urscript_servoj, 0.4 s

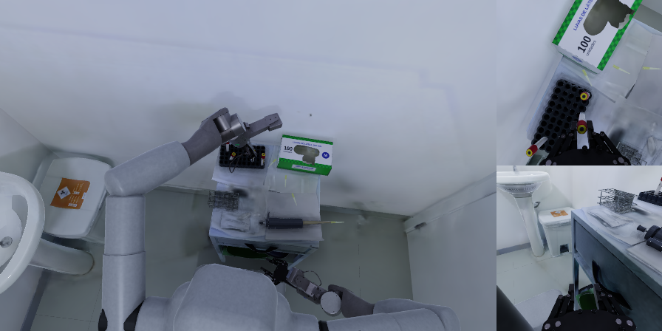R joints 38 71 -118 -109 24 -34 -16, 195 -97 -43, 41 85 -34, 90 -43 0, 30. L joints -108 7 126 -61 -94 46 -29, 566 -3 129, 18 -30 -94, -88 -47 -2, 15. Camera 55 -23 1147, 41 3 -91, 11 -99 2
servoj([0.6647, 1.2400, -2.0552, -1.9070, 0.4107, -0.5966, -0.2814]) # right
rq_move(146) # right
servoj([-1.8933, 0.1291, 2.2058, -1.0585, -1.6385, 0.8071, -0.5061]) # left
rq_move(200) # left

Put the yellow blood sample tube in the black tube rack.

rq_move(147) # right
servoj([-1.8372, 0.1045, 2.1857, -0.9687, -1.5942, 0.8061, -0.5406]) # left
rq_move(255) # left
